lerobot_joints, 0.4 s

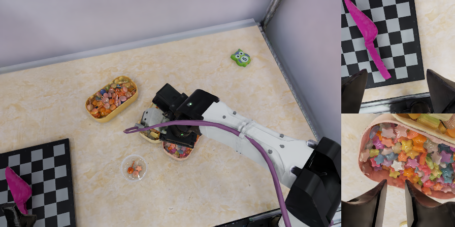R joints 34 112 90 -60 -5 -30, 313 -95 75, 6 17 -98, 90 -44 -2, 25. L joints 25 51 59 -64 21 27, 200 349 197, 62 -11 -78, -16 -99 1, 85. Camera 152 0 740, 36 -10 -93, -24 -97 1
{"right_j1.pos": 34.1, "right_j2.pos": 111.8, "right_j3.pos": 90.2, "right_j4.pos": -59.6, "right_j5.pos": -5.1, "right_j6.pos": -29.6, "right_grip.pos": 29, "left_j1.pos": 24.9, "left_j2.pos": 51.2, "left_j3.pos": 58.8, "left_j4.pos": -63.5, "left_j5.pos": 21.0, "left_j6.pos": 27.3, "left_grip.pos": 99}

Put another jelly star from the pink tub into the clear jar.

{"right_j1.pos": 34.2, "right_j2.pos": 112.5, "right_j3.pos": 87.7, "right_j4.pos": -56.1, "right_j5.pos": -4.9, "right_j6.pos": -29.4, "right_grip.pos": 29, "left_j1.pos": 24.9, "left_j2.pos": 51.2, "left_j3.pos": 58.8, "left_j4.pos": -63.5, "left_j5.pos": 21.0, "left_j6.pos": 27.3, "left_grip.pos": 100}
